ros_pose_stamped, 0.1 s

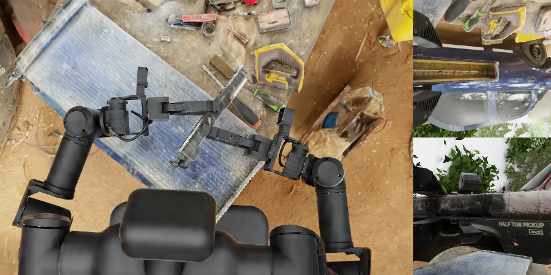R 313 -49 194, 23 96 19, 11 17 -98, 38. L 373 -74 195, 12 -98 -16, -11 -18 98, 71. Camera 79 -70 1429, 17 1 -98, 5 -100 0
right_pose: {position: {x: 0.3130, y: -0.0486, z: 0.1936}, orientation: {x: -0.635, y: 0.052, z: -0.115, w: 0.762}}
right_gripper: {position: 0.0377}
left_pose: {position: {x: 0.3729, y: -0.0742, z: 0.1950}, orientation: {x: 0.763, y: -0.004, z: 0.080, w: 0.642}}
left_gripper: {position: 0.0709}

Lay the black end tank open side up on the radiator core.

right_pose: {position: {x: 0.3130, y: -0.0487, z: 0.1936}, orientation: {x: -0.635, y: 0.052, z: -0.115, w: 0.762}}
right_gripper: {position: 0.0000}
left_pose: {position: {x: 0.3731, y: -0.0746, z: 0.1951}, orientation: {x: 0.762, y: -0.005, z: 0.080, w: 0.642}}
left_gripper: {position: 0.0544}
